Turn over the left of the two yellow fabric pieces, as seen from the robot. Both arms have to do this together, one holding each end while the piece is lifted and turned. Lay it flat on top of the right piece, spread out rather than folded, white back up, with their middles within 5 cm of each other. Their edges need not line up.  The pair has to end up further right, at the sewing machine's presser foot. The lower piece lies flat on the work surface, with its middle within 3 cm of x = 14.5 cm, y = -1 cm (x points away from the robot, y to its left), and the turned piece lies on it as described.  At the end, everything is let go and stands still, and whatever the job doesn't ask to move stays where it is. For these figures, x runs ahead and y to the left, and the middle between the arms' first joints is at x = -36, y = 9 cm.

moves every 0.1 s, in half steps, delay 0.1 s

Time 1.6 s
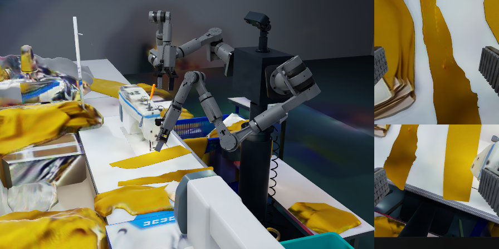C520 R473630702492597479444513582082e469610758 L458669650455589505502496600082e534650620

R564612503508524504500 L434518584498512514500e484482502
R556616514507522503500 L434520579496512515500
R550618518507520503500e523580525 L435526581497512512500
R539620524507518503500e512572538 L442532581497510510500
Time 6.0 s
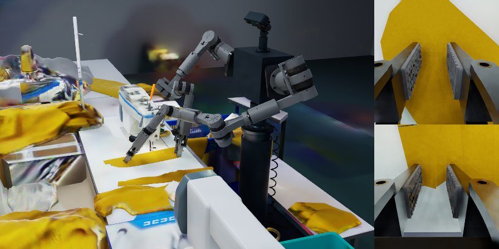C520 R483706714480598493467500594025e475648785 L423705695445581520533499594026e523635630

R492502496 L488500504
hold
hold
hold
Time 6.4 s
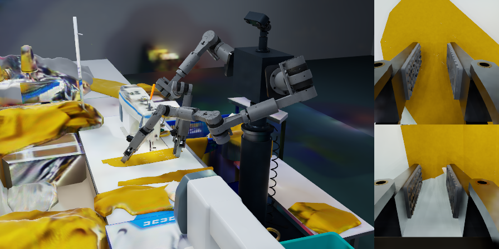C520 R482706713480598493467501594025e475648784 L421705696446582521536500593026e521633631

R500484500 L500482500
R500466500 L500466500
R515464480499502498505 L504464478501490502504
R533468460496502498505 L508466453501478502500
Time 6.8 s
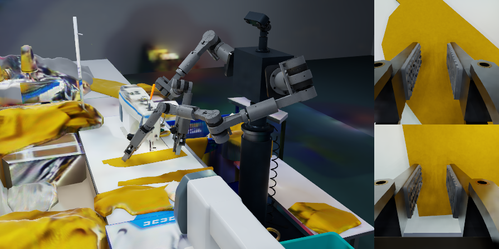C520 R482702713480598494468500595025e476646781 L422700694446582519533500594026e521632628

R551476441495502496517 L515478428502468499516
R562484431495504496515 L517484414500462500515e505500452
R569488424493504497524 L520488404500460500525e507504455
R575490419492504496517 L521490399500458500517
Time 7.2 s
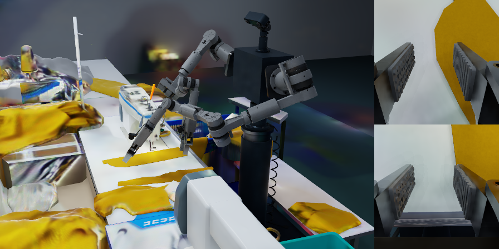C520 R495698698482598490471505596045e482644769 L426697676443582503505500600044e522632620

R571492424494502495523e535472438 L521494406500458500523
R566492431495502496515e526464444 L518494416500462500515
R550490442496502498518 L516494430501468502519
R546492450496502498511 L513494439501474502512
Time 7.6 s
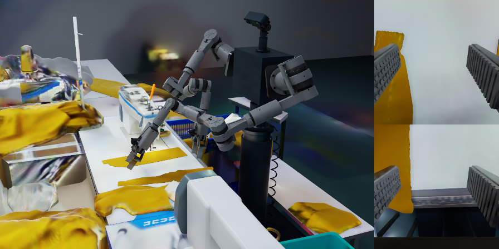C520 R508696684485598486473510596069e489639757 L430695657444582486475500597068e524634614

R534496461496502498512 L511496453500480500513
R530496469498502497508e490454473 L509496464500484500508
R512498486500502500506e487464482 L504498482500492500506
R496496498
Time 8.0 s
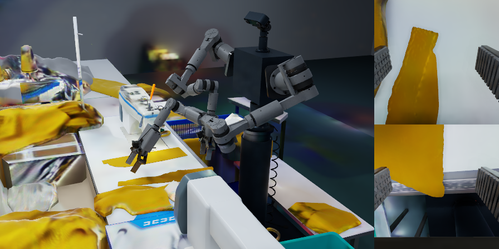C520 R515695676486598483475513596079e492634751 L432695649447582479464501593078e525635612

R500500500
hold
hold
R497510500500500500484 L498508501500498500485
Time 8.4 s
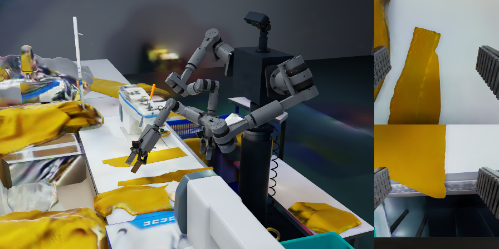C520 R515695676486598484475512596079e491633751 L432695649447582479464501593078e525635612

R496518501500500500485 L498518501500498500485
R497522502500500500471 L498520501500500500470
R494522502500500500486e482488506 L500522503500500500484
R494524502500500500475e480482502 L500522503500500500475
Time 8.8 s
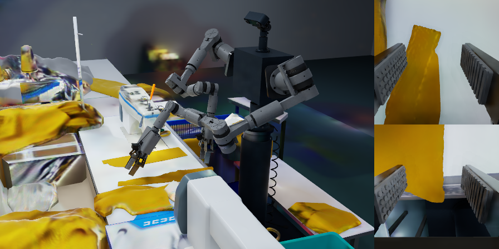C520 R514700677486598484475512596043e491634752 L432698649447582479464500593043e526636613

R490522503501500502485 L500524503500500500485
R495520503500502500486 L500522500500500500486
R498518501 L500520500
R500520500e492490499 L500518500
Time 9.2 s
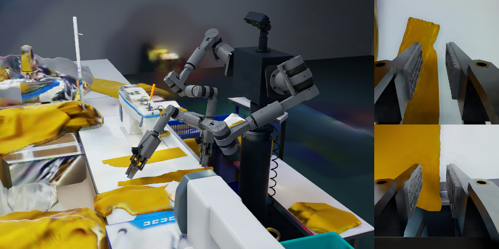C520 R513704677486598484475513596024e488633753 L432703649446582479464500593023e527638614

R500518500e490484497 L502516499
R496508501 L502510499
hold
hold
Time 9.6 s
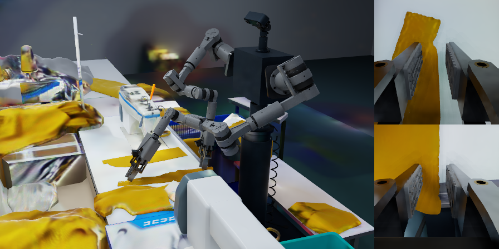C520 R513706677486598484475512596024e487631753 L432705649446582479464500593023e527639614

hold
R500500500500500500495 L500500500500500500495
R500500500500500500495 L500500500500500500495
R498502501500500500495 L500500500500500500495
R499502498500500500495 L500500500500500500495
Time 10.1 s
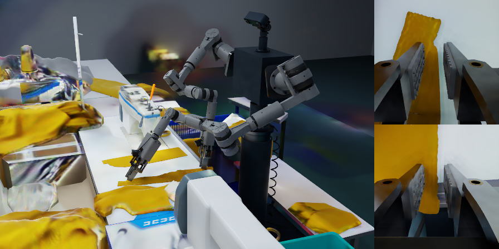C520 R513706678486598484475512596019e487631753 L432705649446582479464500593018e527639614

R500500497500500500495 L500500500500500500495
R500500497500500500495 L500500500500500500495
R500500500500500500495 L500500500500500500495
R500500500500500500495 L500500500500500500495
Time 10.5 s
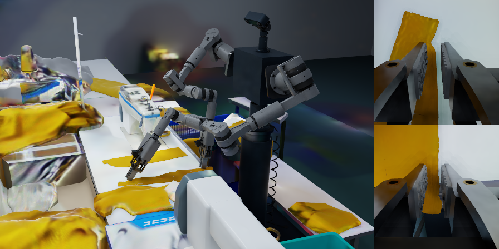C520 R513706677486598484475512596011e487631753 L431705649446582479464500593011e527639614

R500500500500500500495 L500500500500500500495
R500500500500500500495 L500500500500500500495
R500500500500500500495 L500500500500500500495
R500500500500500500495 L500500500500500500495
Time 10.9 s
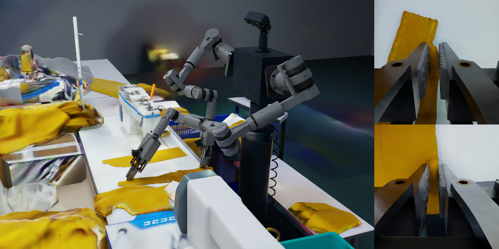C520 R513706677486598484475512596008e487631753 L431705649446582479464500593009e527638614

R498488501502500496509 L500490503505498494509
R500476503504502492500 L500478503509496489500
R495466503503504490500 L495466503511498487500
R493460505505504489500 L495460506511500487500
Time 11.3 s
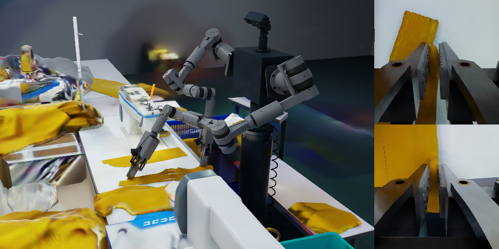C520 R513702678491599487477511597009e486629752 L432702651453587483463498593009e525635614

R491458504505506494500e480460492 L493456507509502489500
R493458505502506496500e481456491 L493456505509504491500
R490458507502506499500 L493454507508506494500
R490460507503508500500 L493456507507508493500
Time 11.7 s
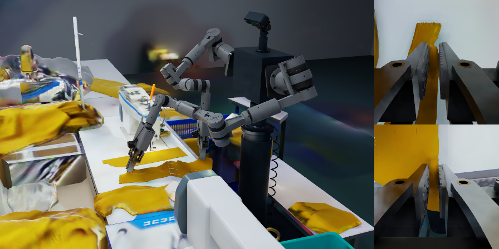C520 R511693680494599490481509598009e483622751 L432693652460591491465494594009e521628614

R492458506503508500500 L493456507507510495500
R491458509504508502500 L491456509506508498500
R491460511502506503500e487458492 L491458509504508499500
R491460511501504504500e485456496 L489458513506508501500
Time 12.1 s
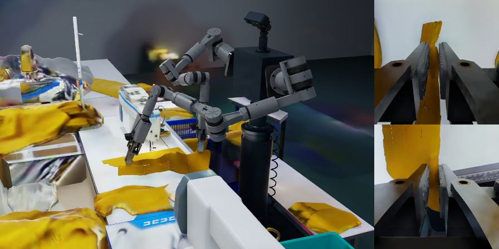C520 R510684682493600493486506599009e481617750 L430685654462593497471491595009e519623613

R482462516504504509500 L488460514507508503500
R486464518506502508500 L488462514506508505500
R486464518503502508500 L486464515506506505500
R485466520504502509500 L486466518507506507500
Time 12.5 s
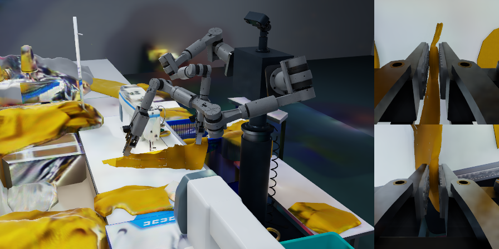C520 R507677686487599496488502599009e479609749 L428677657460592504477486596009e518620611

R481472526507500510500e494458495 L483470522509506509500
R478478528508500511500e492458496 L482476523509506509500
R472484530509500513500 L480484524510504510500
R476490532511498512500 L480490527511502512500
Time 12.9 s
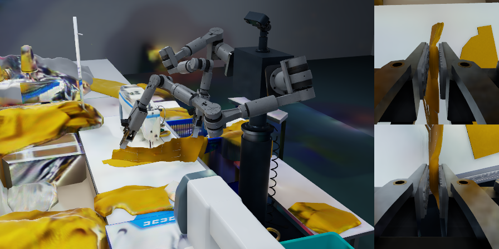C520 R502672692479598502488495599009e478603748 L424671662454588512482478596009e518620610

R476494535511496512500 L480496527513500511500
R474496533513496511500 L480498527513500511500
R474496533513496511500 L480500527514500510500
R477498533513496511500 L480502527515500511500
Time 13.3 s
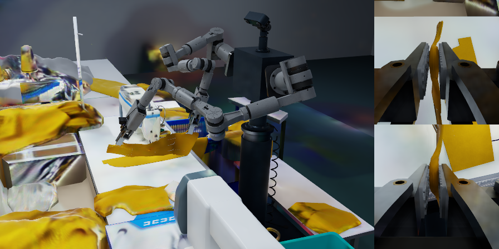C520 R497671700470595511486484598009e478600748 L419670668446582521485467593009e520624609

R476500535513494511500e497480500 L480502527515498511500e513536505
R476500535513494511500e496480501 L480504527515498511500e516536508
R473498534513496511500 L480504531517498510500
R476502535513496511500 L483506527517498510500
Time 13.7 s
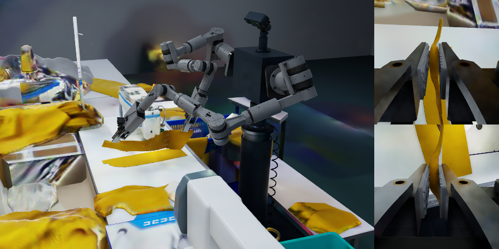C520 R491671707462591519483473595009e477597748 L414670674439573529487454588009e523630610

R477504533510494510500 L481506526515498511500
R477504533510494507500 L481508526513498511500
R478504528509496506500 L485508523510498507500
R483504522506498505500 L490506517508498504500
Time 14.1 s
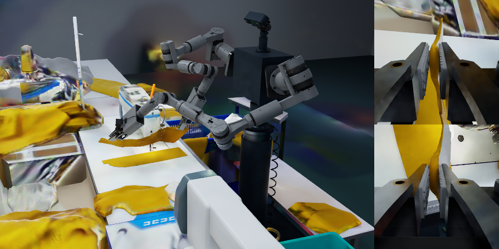C520 R487671714456586524481465592009e476597749 L410671680433565536490445583009e525635611

R493502510 L496504508
hold
hold
hold
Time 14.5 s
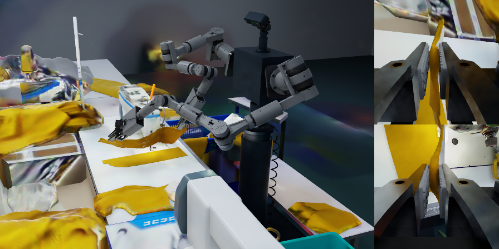C520 R486672716455586525481463591009e476598749 L409671681432564536490443582009e526637612

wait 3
R500512497497498500500 L498510501
R502524496 L500524500500502503500
R504532495496500501500 L502534499
R506538491 L502540499500502503500
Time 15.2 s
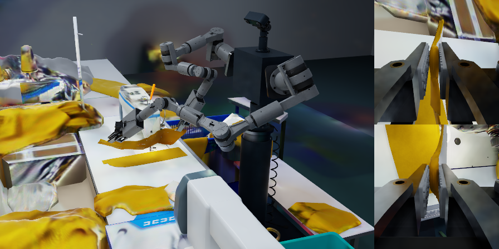C520 R485676715454586523482465592009e476600750 L409675680431563537491442581009e527639613

R506538491497498500500 L500538500
R506536488 L502540499500502503500
R508536487497500500500 L502538499
R508536487496498498500 L502538499
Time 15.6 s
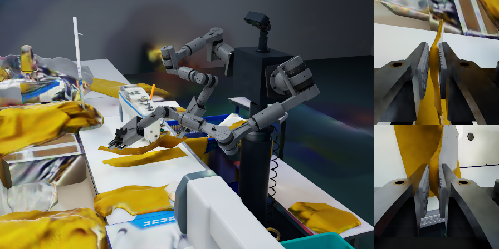C520 R487684712454586521480468593009e477604749 L409683680430561538494442581009e530643613

R507534485498498497500 L500536500
R508534484499498496500 L500536500498502501500
R508532484498498494500 L502534499e503502498
R507530485497498492500 L502532499e502500499
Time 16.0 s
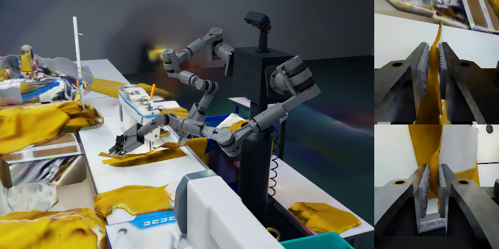C520 R488691709457588518478470593009e478608749 L409691681430561538495443582009e531645615

R505530487497496492500 L500532500499498498500
R506530488499496491500 L499532498500496497500
R506528491499496491500 L501528502500496497500
R504524492498498494500 L500526500
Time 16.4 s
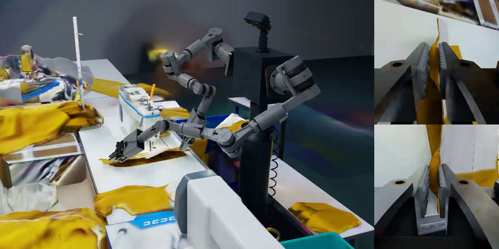C520 R490698705462591515472473592009e478611750 L408697680430562536492443582009e532646616

R503522493498498494500 L500522500500498497500
R503520493498498494500 L500520500500496497500
R502510499 L500510500
Le498496494
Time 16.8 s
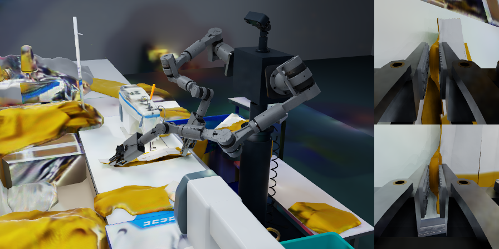C520 R491701704465593514470476592009e478613752 L408701680430563535490443582009e532647618

Le497494492
hold
hold
hold
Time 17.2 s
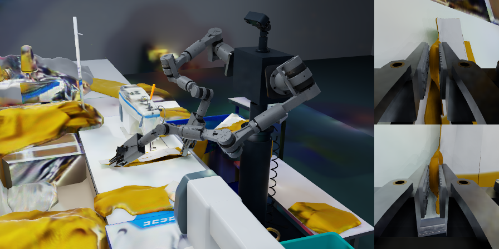C520 R491701704465593513470476592009e478613752 L409702680430563535489443582009e532647617

hold
hold
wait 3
R500502500500500500514 L500500500500500500514
R500500500500500500514 L500500500500500500513
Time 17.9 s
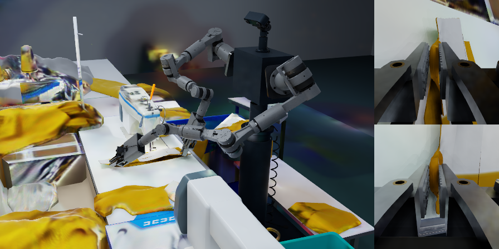C520 R491701704465593513471476592011e478613752 L409702680430563535490443582011e532646617

R500500500500500500511 L498500501500500500510
hold
hold
hold
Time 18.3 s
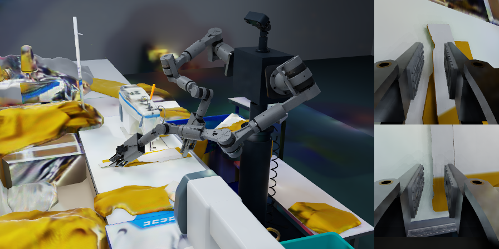C520 R491701704465593513471476592021e478613752 L408701680430563535490443581020e532646617

hold
R503482498500500500507 L503482498500500500507
R505466497500500500507 L507466495498500501507
R505452489495500496517 L507452490487510499517
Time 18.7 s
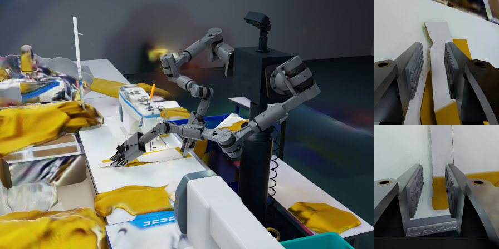C520 R491698704465593513470476592025e477611752 L410698680430563535490443582024e530644616

R504444485489498495514 L510446480475518496514
R503442483487498495524 L507438475465524496525
R504444482485500493518 L506438471457530494518
R502448482484500494525 L505440472458530496525
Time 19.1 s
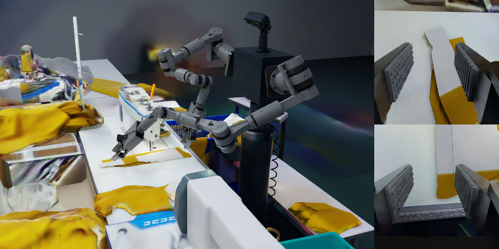C520 R493686701470595504469486594051e473606754 L413687675440575529504467594050e524633612

R500452483484498494516 L504444475460528496517
R501458487487498495519 L505454479465524496520
R500466490489500495512 L503458483470520497513
R500474490492500496513 L503470488479514498513
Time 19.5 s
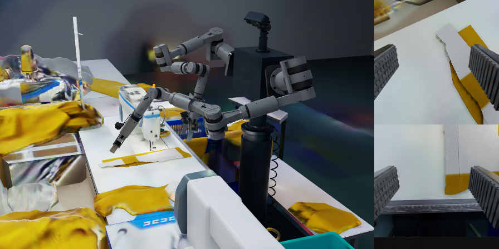C520 R493677698474596495467496594073e469602758 L414678670448583518523493597072e517620613

R500480493493500497508 L501476492484512499508
R500488497497500500506 L499488496492506499506
L497494500
hold
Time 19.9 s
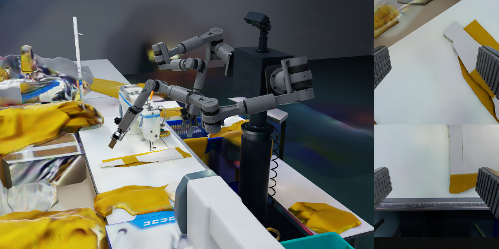C520 R493674697475596492467499594078e467601759 L414674669449585515527500596078e515615614

hold
hold
hold
hold
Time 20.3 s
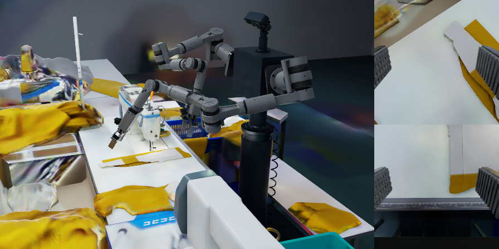C520 R493674697475596492467499594078e467601759 L414674669449585515527500596078e515615614

hold
hold
hold
hold
